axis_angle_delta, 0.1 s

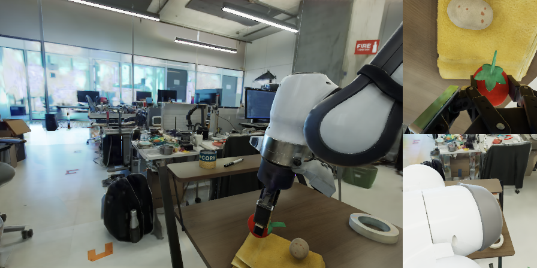R 593 230 86, 13 7 -99, -58 81 -2, 46. Camera 277 547 371, 89 -42 -17, -42 -91 5

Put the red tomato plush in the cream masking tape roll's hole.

position: -2.1 -5.8 3.3; rotation: -0.24 0.96 -0.16 3.6; gripper: 0.5
